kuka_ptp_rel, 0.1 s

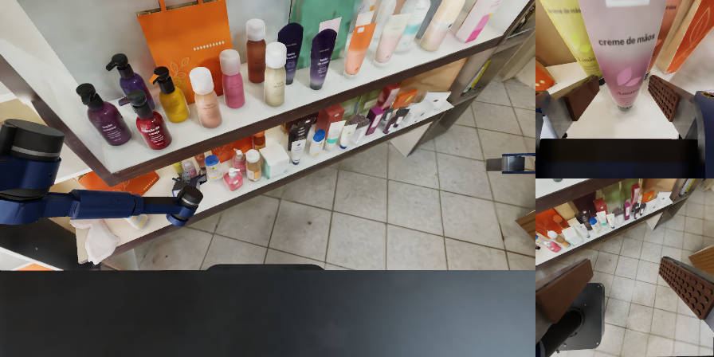R joints 39 -71 -161 94 93 21, 284 -443 552, 55 -3 -84, -1 -100 3, 75. L joints -133 -94 34 15 -49 50, 584 300 57, 81 14 -56, 17 -98 0, 64. Torso joints 10. Base. Camera 21 -1 925, 53 -1 -85, 0 -100 1

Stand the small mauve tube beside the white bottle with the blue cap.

L: PTP_REL {A1 -0.02, A2 -0.21, A3 -0.31, A4 0.00, A5 0.13, A6 0.00}
L: GRIP(57.4)
